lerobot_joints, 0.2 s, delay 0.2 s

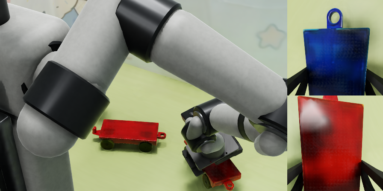R joints -36 67 -73 -117 35 39 11, 357 -222 52, 43 7 -90, 75 -58 31, 77. L joints -3 55 -32 -131 21 72 3, 381 205 46, 38 3 -92, -66 -70 -29, 76. Camera -364 -460 792, 69 42 -59, 52 -86 0
{"right_j1.pos": -36.3, "right_j2.pos": 67.2, "right_j3.pos": -73.5, "right_j4.pos": -116.6, "right_j5.pos": 35.2, "right_j6.pos": 38.6, "right_j7.pos": 11.4, "right_grip.pos": 85, "left_j1.pos": -2.9, "left_j2.pos": 54.5, "left_j3.pos": -32.0, "left_j4.pos": -131.1, "left_j5.pos": 20.9, "left_j6.pos": 72.1, "left_j7.pos": 3.3, "left_grip.pos": 85}

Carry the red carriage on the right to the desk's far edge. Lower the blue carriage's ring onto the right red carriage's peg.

{"right_j1.pos": -42.4, "right_j2.pos": 60.0, "right_j3.pos": -70.2, "right_j4.pos": -107.4, "right_j5.pos": 22.9, "right_j6.pos": 37.5, "right_j7.pos": -9.2, "right_grip.pos": 79, "left_j1.pos": -15.6, "left_j2.pos": 50.5, "left_j3.pos": -42.1, "left_j4.pos": -125.2, "left_j5.pos": 14.6, "left_j6.pos": 70.5, "left_j7.pos": -5.9, "left_grip.pos": 78}
